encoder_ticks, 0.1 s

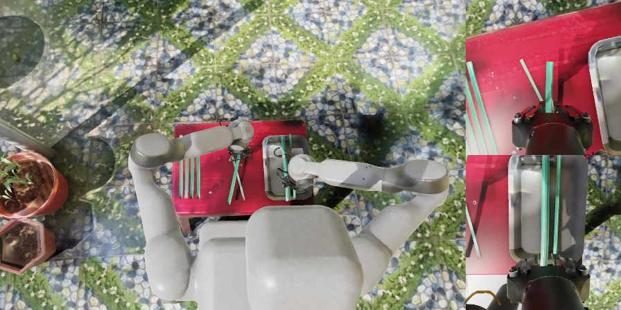R joints 13 40 -83 112 144 -20 60, 320 -171 88, -1 0 -100, 4 -100 0, 28. L joints -15 -72 82 -76 -151 32 -55, 460 38 55, -1 0 -100, -19 -98 0, 13. Camera 47 56 1433, 29 0 -96, -2 -100 -1
2195,2505,1101,3321,3685,1823,2733,28,1880,1223,2982,1184,328,2417,1423,13

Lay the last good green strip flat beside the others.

2195,2505,1101,3321,3685,1823,2733,28,1878,1224,2980,1182,329,2417,1424,6
